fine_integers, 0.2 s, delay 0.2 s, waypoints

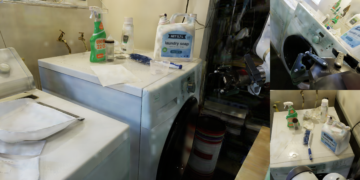R 388 -205 -57, 76 60 -26, 61 -53 59, 87. Camera 90 641 216, 64 -67 -37, -71 -70 4
38777,-20532,-5669,-19663,-15275,-19079,8736

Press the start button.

done
